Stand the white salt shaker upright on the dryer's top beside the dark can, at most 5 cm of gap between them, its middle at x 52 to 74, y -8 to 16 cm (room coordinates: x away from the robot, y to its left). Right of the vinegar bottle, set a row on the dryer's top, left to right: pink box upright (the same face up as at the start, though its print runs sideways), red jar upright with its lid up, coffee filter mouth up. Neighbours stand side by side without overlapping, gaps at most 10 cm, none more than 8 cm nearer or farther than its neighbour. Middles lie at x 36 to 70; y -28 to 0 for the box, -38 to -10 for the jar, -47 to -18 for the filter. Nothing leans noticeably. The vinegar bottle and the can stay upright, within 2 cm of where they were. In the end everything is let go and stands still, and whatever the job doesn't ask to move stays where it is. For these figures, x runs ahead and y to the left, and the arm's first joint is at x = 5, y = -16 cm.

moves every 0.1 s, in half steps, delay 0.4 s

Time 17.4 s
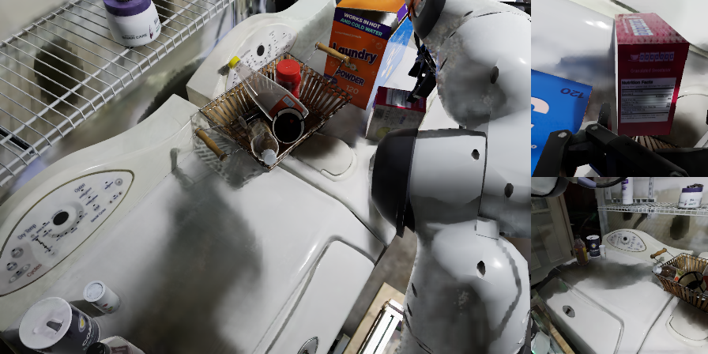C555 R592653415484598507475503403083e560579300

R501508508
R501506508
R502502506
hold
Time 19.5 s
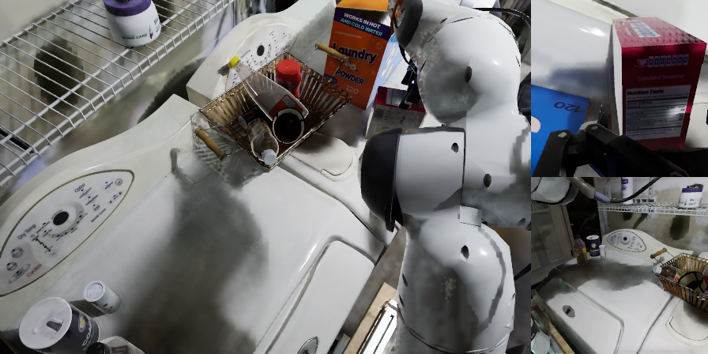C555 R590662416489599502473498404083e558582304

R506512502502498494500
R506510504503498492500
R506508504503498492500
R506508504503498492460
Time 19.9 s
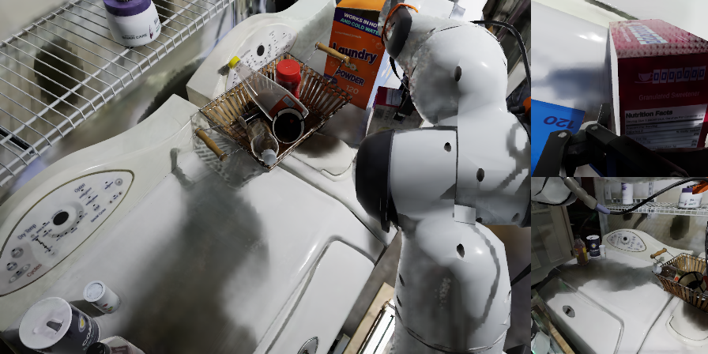C555 R590670416490599501472498404083e557583305

R506508504503498492460
R504508502502498494460
R502506500500500496460
R502506496500500498460
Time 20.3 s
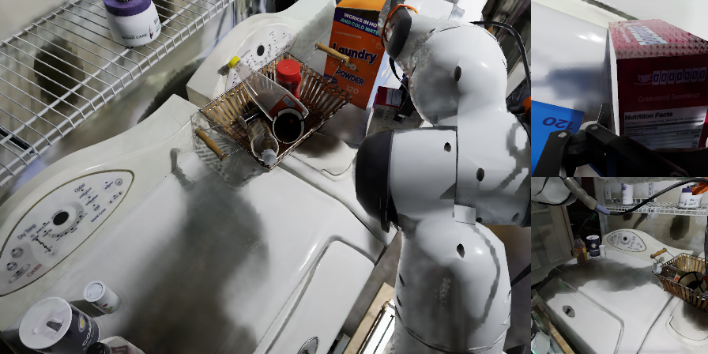C555 R590670416490599501472499404082e556583305

R502506496500502498460
R502506496500502500460
R502506496
R502506498
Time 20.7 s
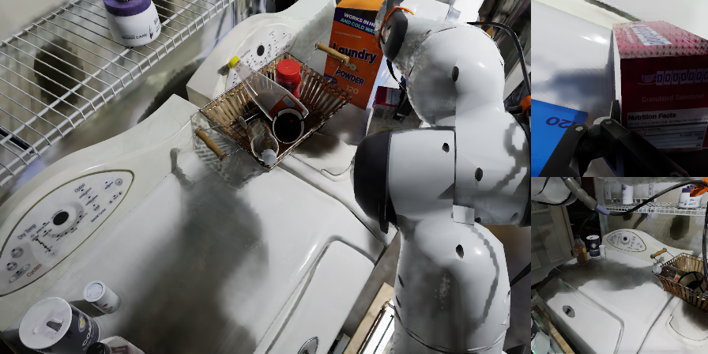C555 R590671417492600502473500404066e556583305

R502506498
R500506498
R500490498
R500474498
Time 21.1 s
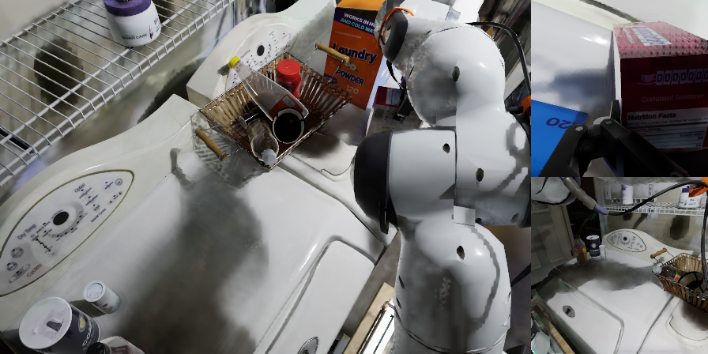C555 R590671416493600503473501404066e556583305

R500452498
R500430498
R500424498
R496424498
R496438498
R496452498
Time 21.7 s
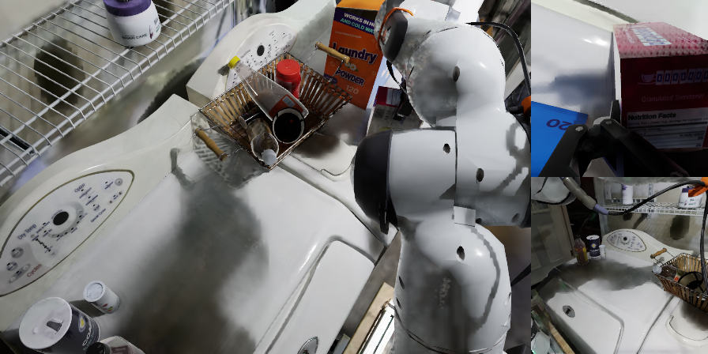C555 R591670416493600503472501404066e556583304

R496462498
R496466498
R496466498
R498470498
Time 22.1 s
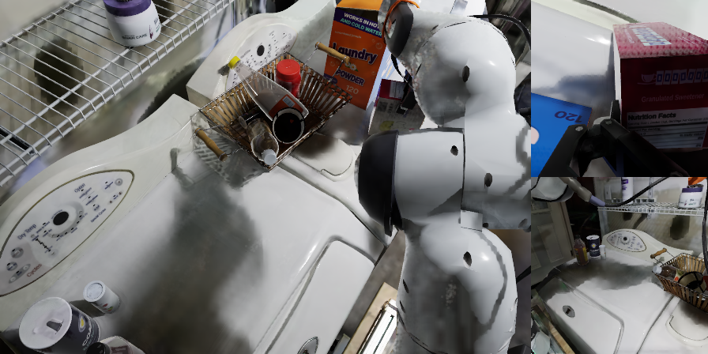C555 R591665417494600504472502404066e557581303

R500480498
R502492498
R502500498
R502504498
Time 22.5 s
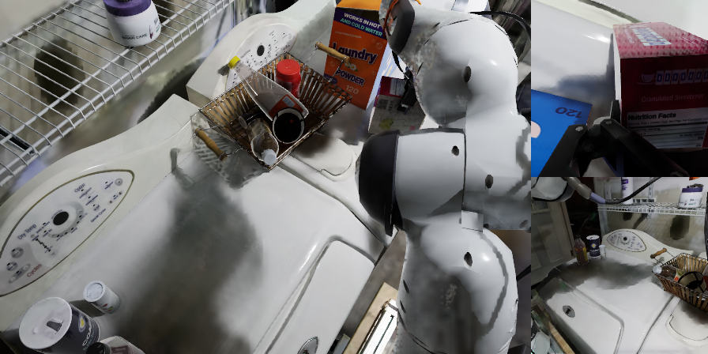C555 R590661417493600503472501404066e557581303

R500504500
R498504502
R498504502
R498504502
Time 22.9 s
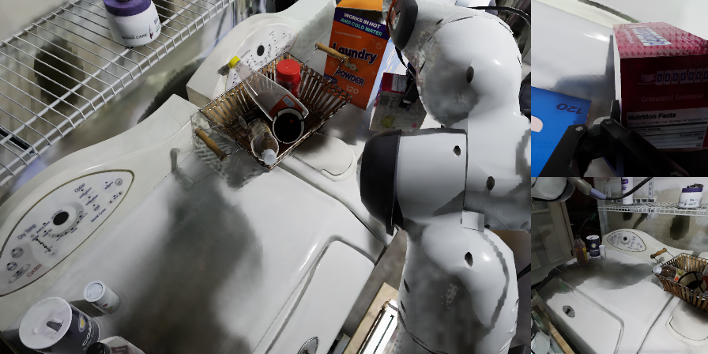C555 R591660416493600502472500404066e557581303

R498504502
R500504502
hold
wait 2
R487502487
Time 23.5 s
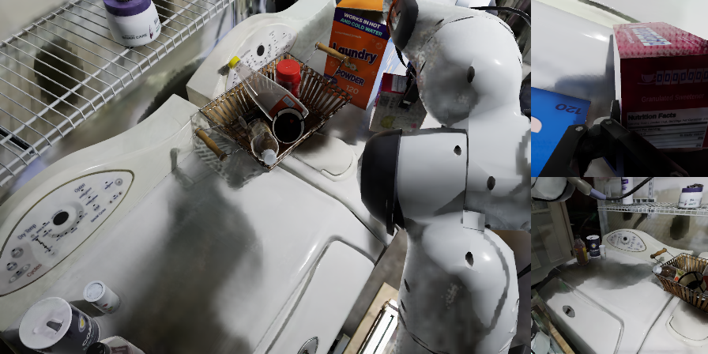C555 R590660416492600502472500404066e557581303

R474502474
R446502444500504498490
R420498416502508500490
R394496392504508502490
R382494371506510504490
R378496358506510506490
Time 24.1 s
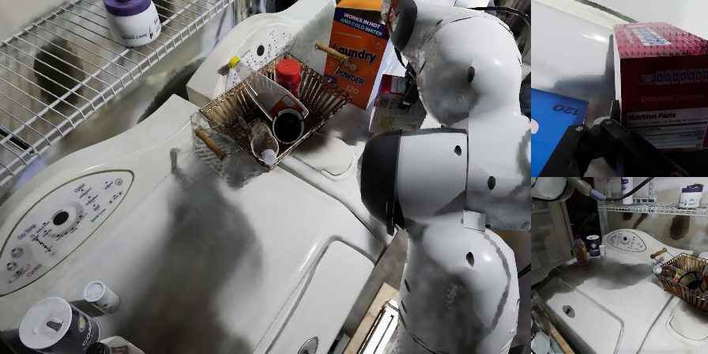C555 R590661415493600501473499404066e557580301

R379500352505510508490
R379504350505510510490
R377506352505508510490
R377506354507508511490
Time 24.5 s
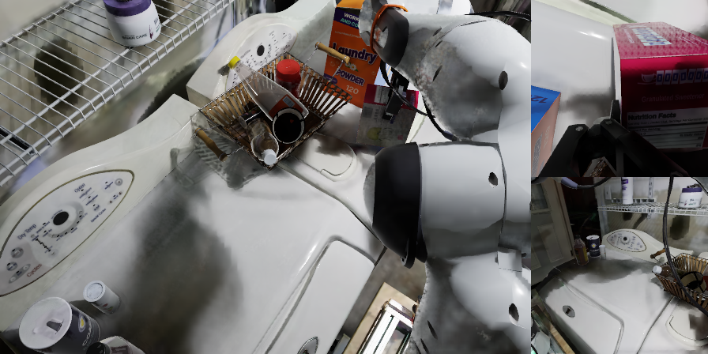C555 R577660404497600500469499405066e557573289

R379506356507508511490
R380506358507510509490
R382508361505510508490
R384508363505510508490
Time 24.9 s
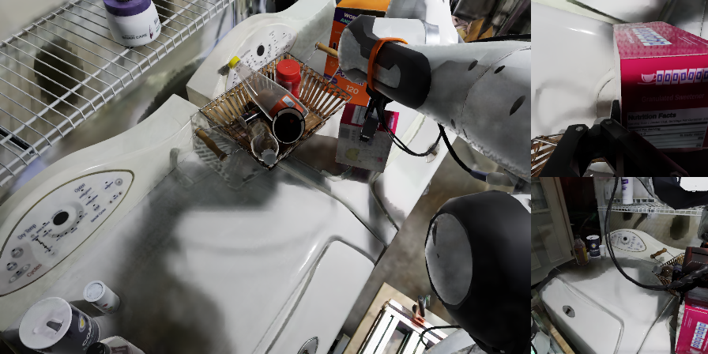C555 R561659386497600500464499407066e565566271

R386510365506510506490
R390510365506510506490
R390510367504510506490
R392510367504510506490
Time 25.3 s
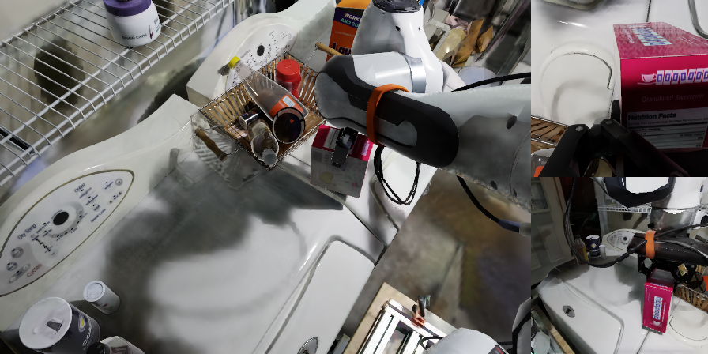C555 R544659368496600501460500408066e574564255

R394510370504510506490
R392510369504510506490
R392510369501510508490
R390510367499510510490
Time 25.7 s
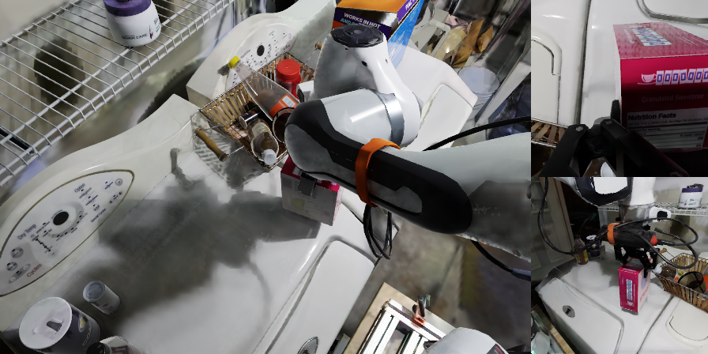C555 R527659351496600502456501410066e579565244

R390510369499510510490
R390510369499512510490
R390510369497512508490
R391512371497512508490
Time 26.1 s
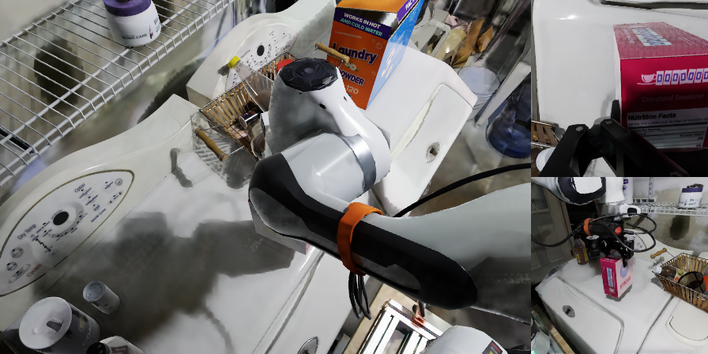C555 R512659333498600505453503412066e583567237

R391512373497512508490
R393516376497512508490
R393520378495512508490
R411548399494510506490
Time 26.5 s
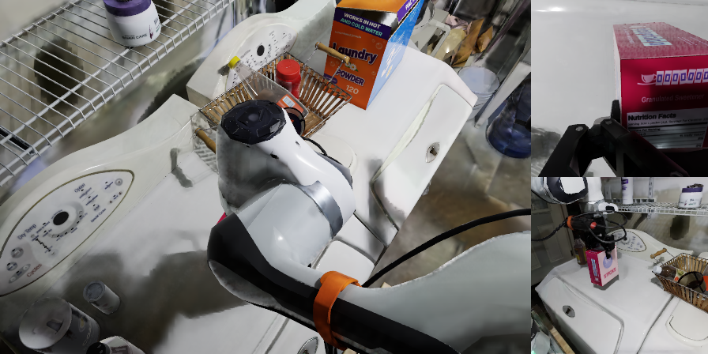C555 R495659316497600506449504414066e585568233

R428574422494508506490
R453582454494506504490
R474580474492504503490
R487564485492504503490
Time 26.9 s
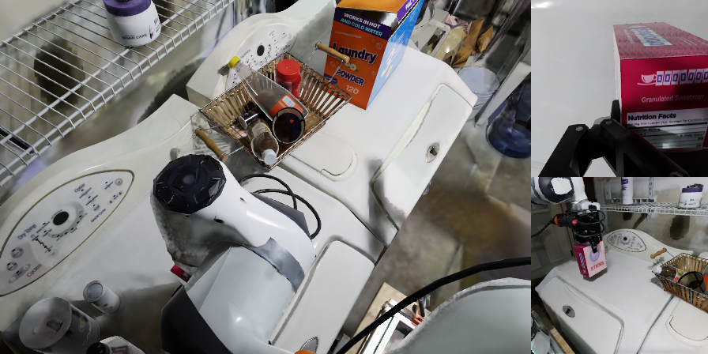C555 R480660298496600508445504417066e583568233

R493550487494504506490
R495532488494504506490
R495522486494504506490
R495514486494504506490
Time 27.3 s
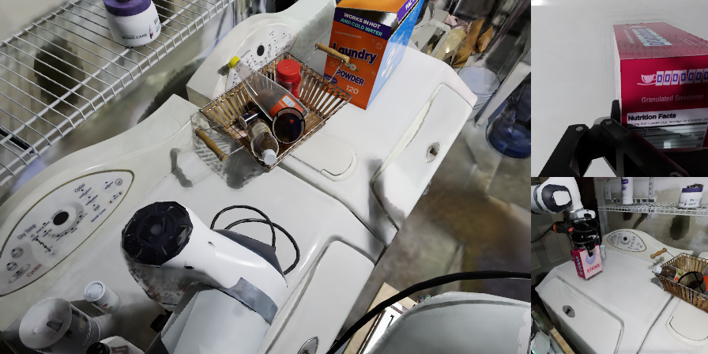C555 R474669292497600508444504418066e579566236

R495512486496502506490
R497510486496502506490
R497512486496502506490
R499510488496502504490
